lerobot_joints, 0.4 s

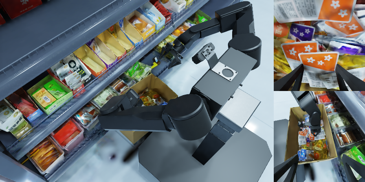R joints -66 64 93 -113 -62 23 19, 342 -155 541, 20 75 -64, 97 -25 0, 83. L joints 53 -19 -104 75 -64 -44 34, 362 71 261, -11 -17 -98, 4 98 -17, 59. Camera -86 559 1455, 38 -42 -83, -74 -67 0
{"right_j1.pos": -65.9, "right_j2.pos": 64.4, "right_j3.pos": 93.1, "right_j4.pos": -112.6, "right_j5.pos": -62.1, "right_j6.pos": 22.6, "right_j7.pos": 19.3, "right_grip.pos": 83, "left_j1.pos": 53.3, "left_j2.pos": -19.4, "left_j3.pos": -103.6, "left_j4.pos": 75.4, "left_j5.pos": -63.6, "left_j6.pos": -43.9, "left_j7.pos": 34.0, "left_grip.pos": 59}

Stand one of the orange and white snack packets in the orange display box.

{"right_j1.pos": -65.9, "right_j2.pos": 64.4, "right_j3.pos": 93.0, "right_j4.pos": -112.6, "right_j5.pos": -62.1, "right_j6.pos": 22.6, "right_j7.pos": 19.3, "right_grip.pos": 84, "left_j1.pos": 53.3, "left_j2.pos": -19.4, "left_j3.pos": -103.6, "left_j4.pos": 75.4, "left_j5.pos": -63.6, "left_j6.pos": -44.0, "left_j7.pos": 33.9, "left_grip.pos": 53}
